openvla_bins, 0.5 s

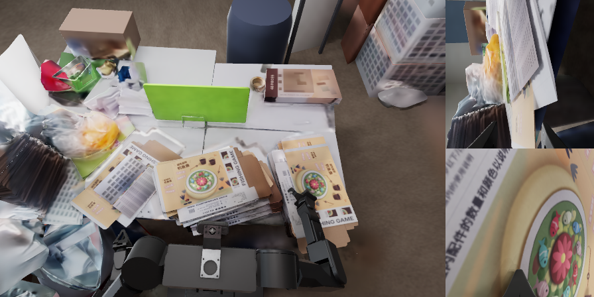R 445 241 1429, 26 -33 91, 54 -73 -42, 0. L -493 425 1323, -19 -70 69, 4 70 72, 33. Camera 1410, 1 -51 -86

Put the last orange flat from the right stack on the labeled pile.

134 165 108 127 136 141 0 128 128 128 128 128 128 86
